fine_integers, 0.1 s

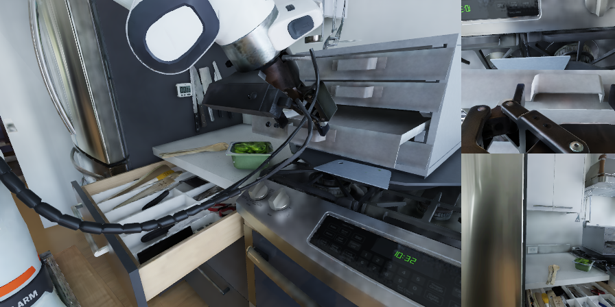R 465 -289 223, 60 -11 -80, 17 99 -1, 88. Camera 60 -500 339, 66 67 -33, 69 -72 -7
46535,-28894,22308,2070,24852,-770,8788

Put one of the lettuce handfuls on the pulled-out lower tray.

43054,-26755,21722,2022,25265,-703,8800
